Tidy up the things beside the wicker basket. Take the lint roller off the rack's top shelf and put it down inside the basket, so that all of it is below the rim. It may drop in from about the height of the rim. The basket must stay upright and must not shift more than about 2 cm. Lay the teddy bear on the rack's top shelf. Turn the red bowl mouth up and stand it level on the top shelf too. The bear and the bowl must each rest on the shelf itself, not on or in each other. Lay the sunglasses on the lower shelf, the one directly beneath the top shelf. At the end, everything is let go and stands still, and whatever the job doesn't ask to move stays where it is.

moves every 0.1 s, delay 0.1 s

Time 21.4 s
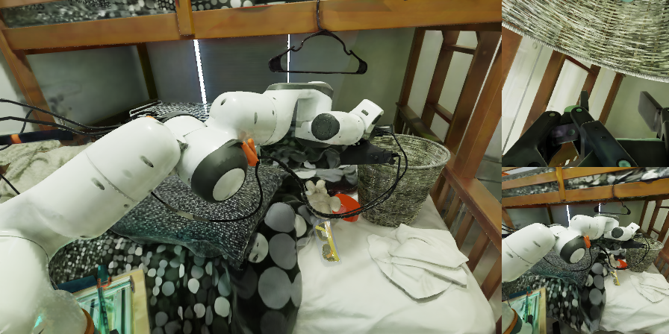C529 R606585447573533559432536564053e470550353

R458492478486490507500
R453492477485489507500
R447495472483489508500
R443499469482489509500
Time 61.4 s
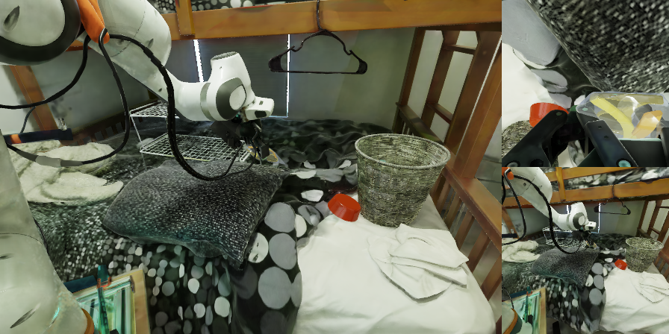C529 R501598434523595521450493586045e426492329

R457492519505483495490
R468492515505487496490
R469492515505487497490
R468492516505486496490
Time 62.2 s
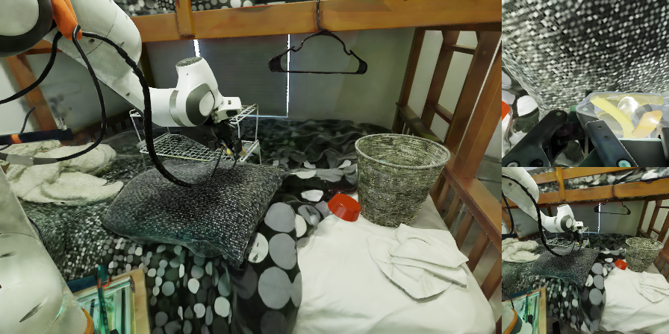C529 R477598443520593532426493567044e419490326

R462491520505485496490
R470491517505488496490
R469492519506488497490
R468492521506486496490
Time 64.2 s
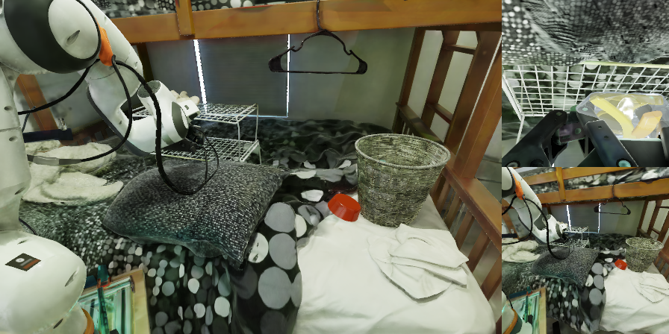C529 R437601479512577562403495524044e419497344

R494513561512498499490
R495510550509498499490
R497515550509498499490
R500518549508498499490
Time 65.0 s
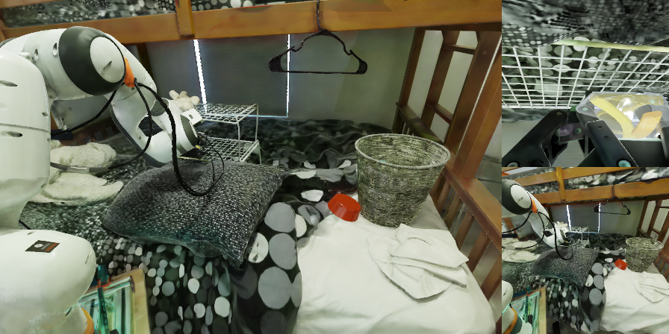C529 R435610498511570571402495520044e416511362

R502511531506500501490
R502510529505500501490
R501509526505500501490
R501507524505500501490
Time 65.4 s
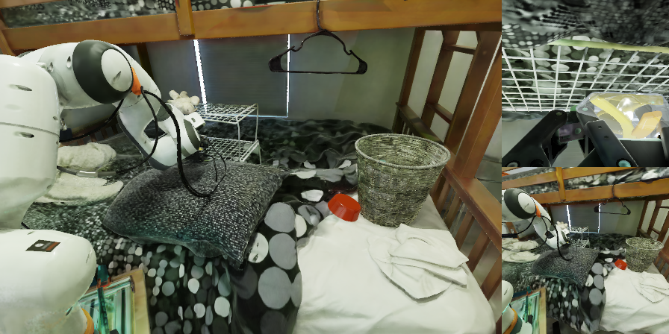C529 R436614503511569572402496520044e416516367

R501506522505500501490
R501506521504500501490
R502506521504500501490
R502505519504500501490
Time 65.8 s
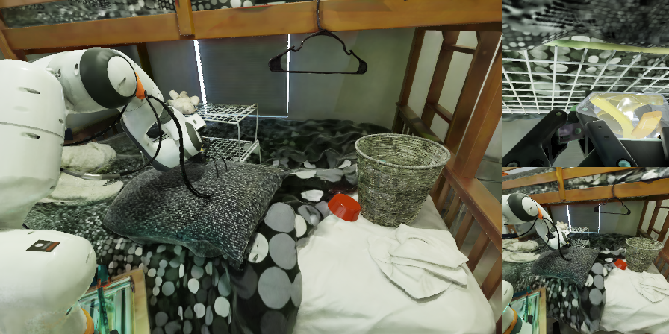C529 R436616506511568572402496520044e416518369

R501503517504501501490
R501502515504501502490
R501500513504500501490
R500499513504500501490
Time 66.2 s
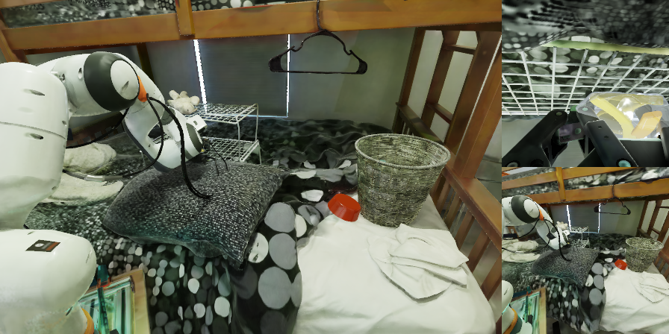C529 R437618507512568573402495520044e416520370

R500499512504500501490
R500500510503500501490
R500501507
R500501504
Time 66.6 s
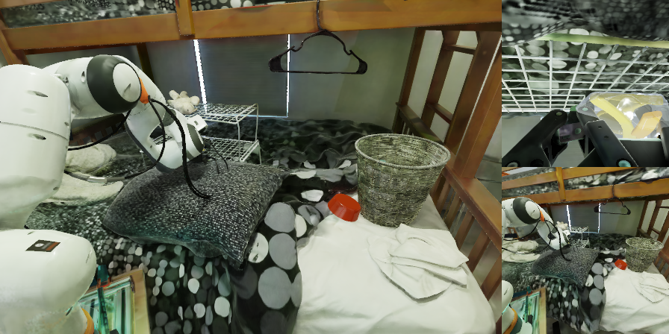C529 R437617510511566574402494520044e416522372

R500500502
hold
hold
hold
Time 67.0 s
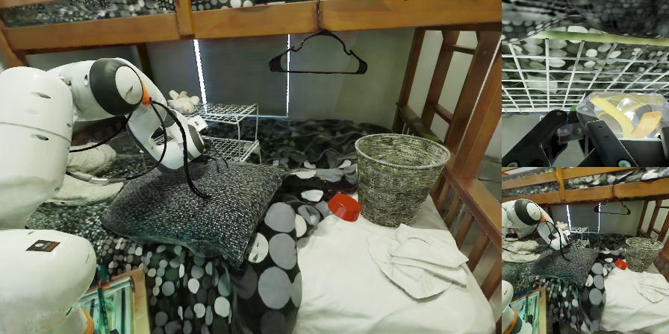C529 R437618511511565575402494520044e416523372

R500499498
R500499498
R500499498
R500499498
R500499498
R500499498
R500499498500500500526
R500499498500500500526
R500499498500500500526
R500500498500500500520
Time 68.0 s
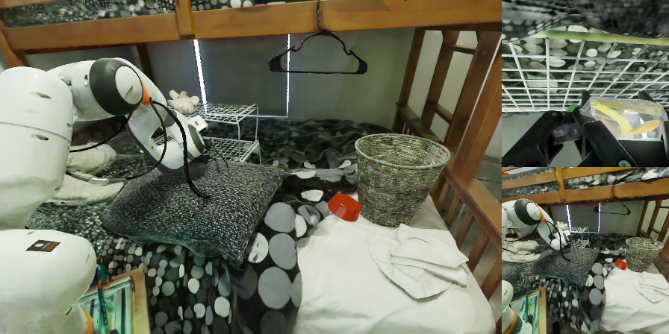C529 R437617511511565575402494520055e416523372

R500500498500500500511
R499500498
R499500498
R499500498
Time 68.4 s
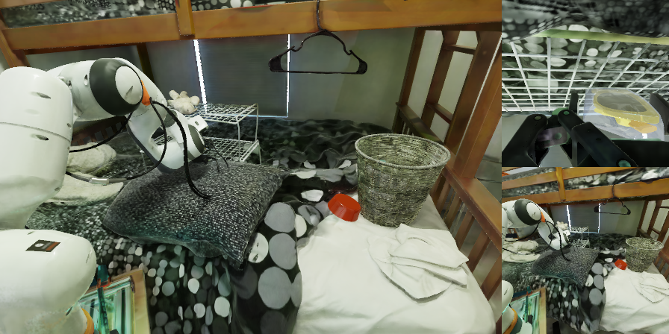C529 R437617511511565575402494520071e416523372

R499500498
R499500498
R499500498
hold
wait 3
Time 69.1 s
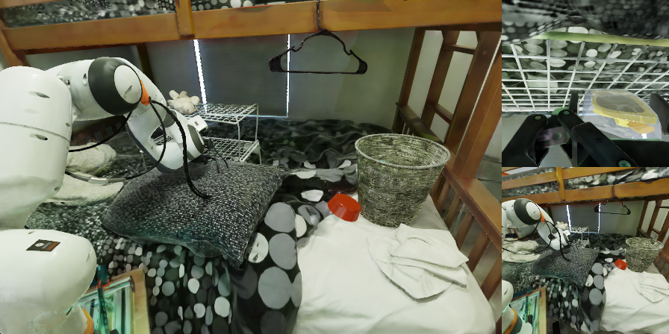C529 R437617510511565575402494520071e416523372

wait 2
R499493492
R497485483
R495470465
R493458451499501501500
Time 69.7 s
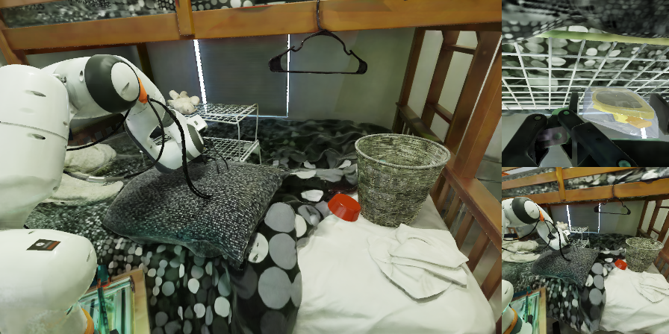C529 R436615508511565575402494519071e415520370

R499458445497507504500
R505463443496513507500
R506477455495513507500
R509488460494516509494
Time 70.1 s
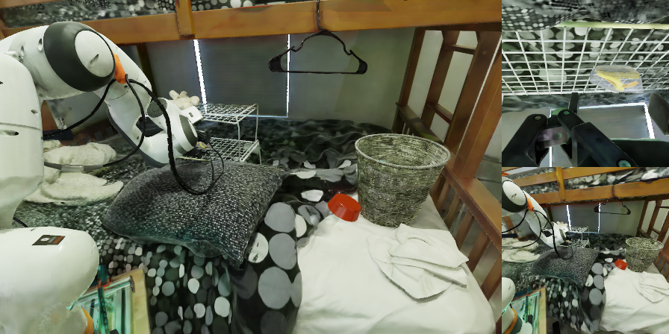C529 R437603496514565575404490526071e412508360

R513493465493519510494
R518494466493521511492
R518492467493523512500
R518490468493523513494
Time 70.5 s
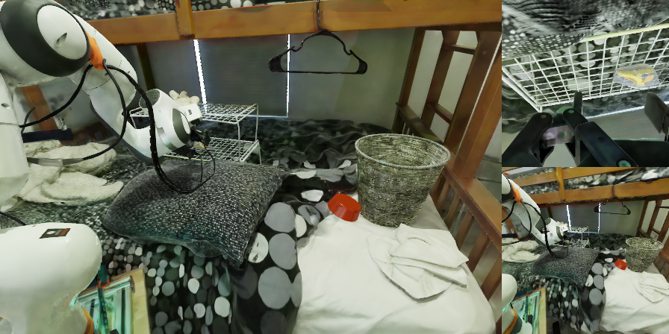C529 R443600486521570568412483545063e408501352

R518489468494523513500
R521489469495523513494
R523490470495523513500
R528492471496523513494
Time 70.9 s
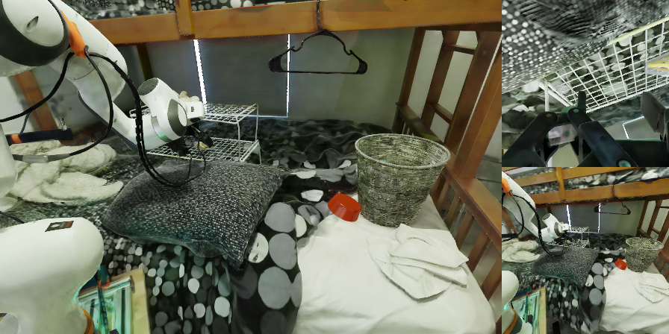C529 R450597476527577558429475566056e407497345

R531492473498523514500
R534493476499523514492
R537494478501522513500
R527495486501515510500
